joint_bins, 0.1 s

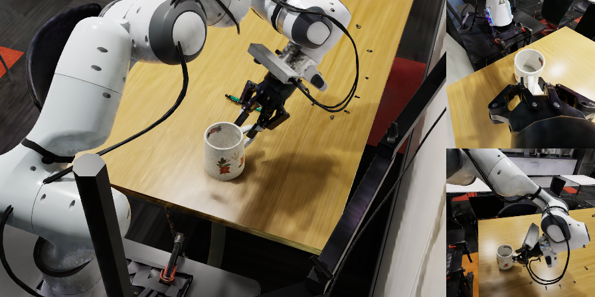R joints -2 52 -30 -78 27 76 -1, 493 -164 93, -60 42 -68, 59 81 -2, 44. Camera -474 -453 1120, 64 23 -74, 33 -94 0

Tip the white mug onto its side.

128 128 128 127 128 129 128 128
